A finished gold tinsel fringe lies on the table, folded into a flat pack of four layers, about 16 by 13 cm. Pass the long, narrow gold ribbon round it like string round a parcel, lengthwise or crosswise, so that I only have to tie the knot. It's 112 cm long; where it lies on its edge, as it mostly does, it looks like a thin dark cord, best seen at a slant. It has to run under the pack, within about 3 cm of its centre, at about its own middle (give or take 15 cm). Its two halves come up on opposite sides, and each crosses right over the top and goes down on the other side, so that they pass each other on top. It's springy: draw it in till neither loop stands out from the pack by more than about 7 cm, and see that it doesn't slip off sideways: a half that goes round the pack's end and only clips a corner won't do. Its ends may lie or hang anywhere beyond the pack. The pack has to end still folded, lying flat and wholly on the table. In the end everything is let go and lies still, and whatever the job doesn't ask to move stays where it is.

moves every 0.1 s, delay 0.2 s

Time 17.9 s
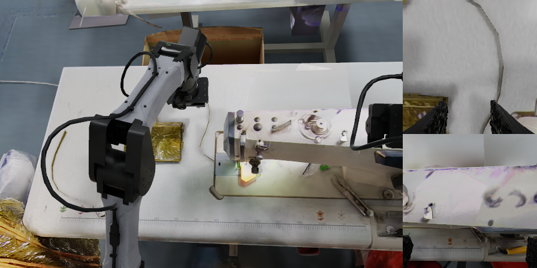C564 R572640318503589545600500493094 L477700368501599514600499498036

L499501499
L499500501
L499499502
L499499502
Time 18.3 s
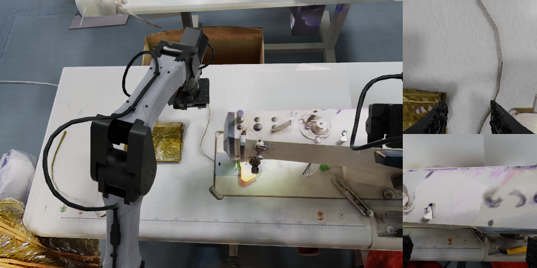C564 R572640318503589545600500493094 L477700367500599512600500499036

L499499502
hold
hold
hold
hold
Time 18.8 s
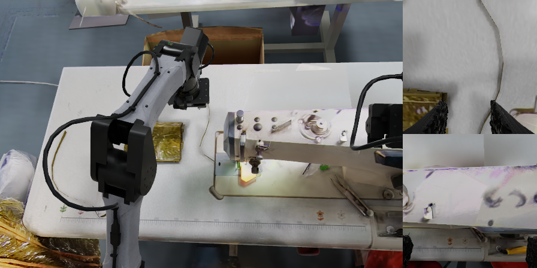C564 R572640318503589545600500493094 L477700367500599513600501499036

L495499498500509500500
L491499494499517501500
L486499491499523501500
L484498488498527501500
L481493488499528500500
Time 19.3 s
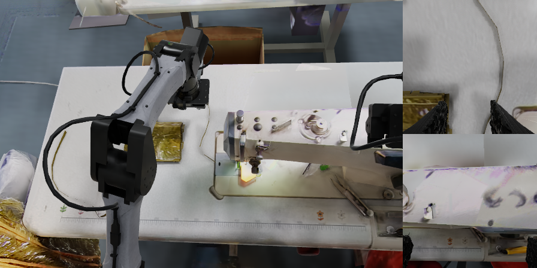C564 R572640318503589545600500493094 L477701366499599512600502490036

L481485492502529499500
L483482491502530498500
L485481491502530497500
L486483491502531496500
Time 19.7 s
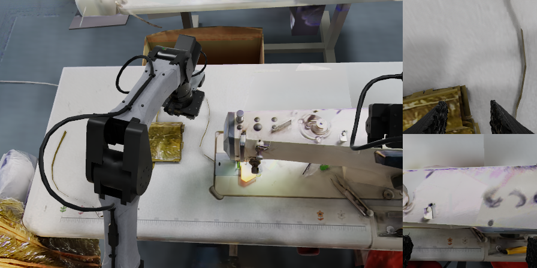C564 R572640318503589545600500493094 L471704362497600506594505465036

L485485489501531496500
L485486488501530497504
L486486489501530497500
L487486488501531497500
